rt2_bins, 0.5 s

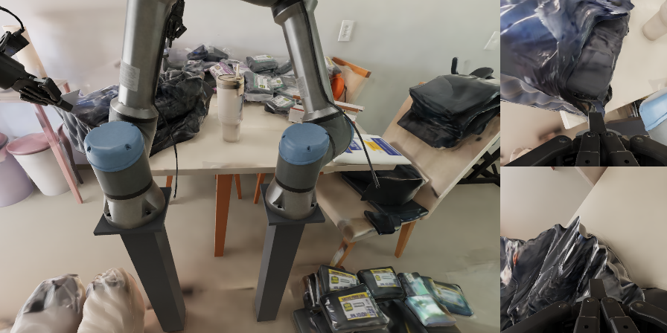R 638 189 321, 1 27 -96, 60 -77 -21, 0. L 201 413 220, 36 -52 -77, -34 -84 41, 0. Camera -474 -13 497, 80 -13 -59, -12 -99 6

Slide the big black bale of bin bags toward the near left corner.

0 134 150 122 123 126 134 254 124 131 121 126 126 125 255
